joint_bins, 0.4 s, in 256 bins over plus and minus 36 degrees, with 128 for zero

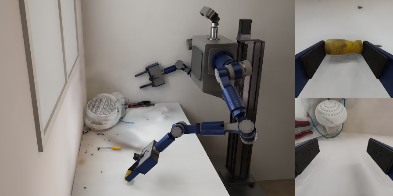R joints 79 -100 -70 -132 -158 -54 62, 394 -404 186, 94 -1 -35, 35 3 94, 86. L joints -77 -35 102 -110 -38 39 -16, 506 522 35, 65 -16 -75, -23 -97 0, 62. Camera 557 1775 858, -10 -93 -34, -99 10 0

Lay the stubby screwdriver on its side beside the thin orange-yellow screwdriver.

128 128 128 128 128 128 128 255 81 75 163 87 221 234 40 63
